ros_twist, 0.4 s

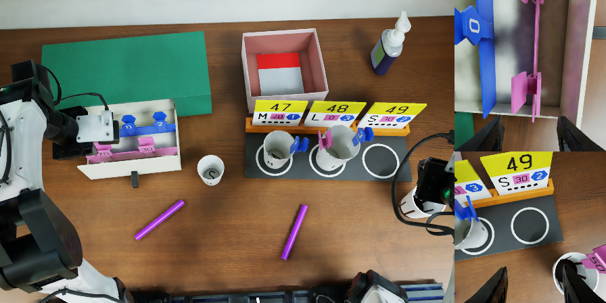R 227 -357 239, 61 -15 -78, -24 -97 -1, 37. L 345 312 128, 11 -21 -97, -99 -11 -9, 38. Camera 26 38 897, 35 -2 -93, -4 -100 1

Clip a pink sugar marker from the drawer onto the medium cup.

right_twist: {linear: {x: 0.000, y: 0.000, z: 0.000}, angular: {x: 0.00, y: 0.00, z: 0.00}}
right_gripper: {position: 0.038}
left_twist: {linear: {x: 0.002, y: 0.000, z: 0.000}, angular: {x: 0.00, y: 0.00, z: 0.00}}
left_gripper: {position: 0.037}
